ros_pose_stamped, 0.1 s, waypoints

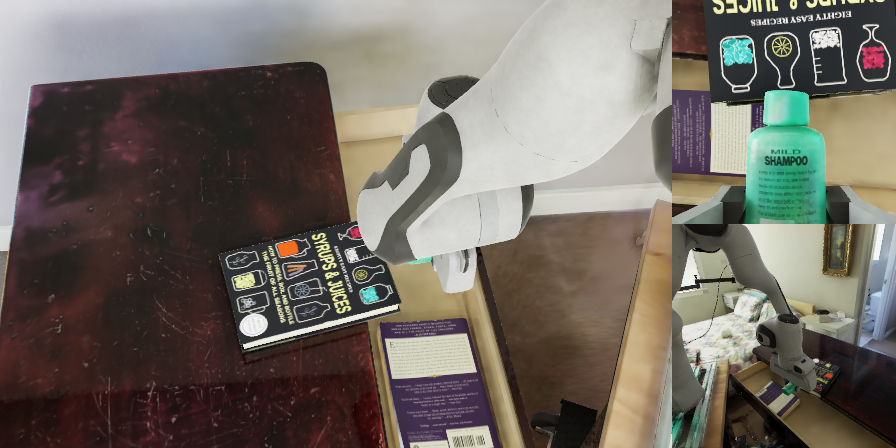R 409 -71 68, 0 0 -100, 55 -83 0, 39. Camera 292 556 978, 22 -54 -81, -93 -38 0
pose: {position: {x: 0.4087, y: -0.0714, z: 0.0682}, orientation: {x: 0.957, y: 0.289, z: 0.002, w: 0.000}}
gripper: {position: 0.0390}

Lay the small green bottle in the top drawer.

pose: {position: {x: 0.4268, y: -0.1265, z: 0.0429}, orientation: {x: 0.958, y: 0.288, z: 0.002, w: -0.002}}
gripper: {position: 0.0289}
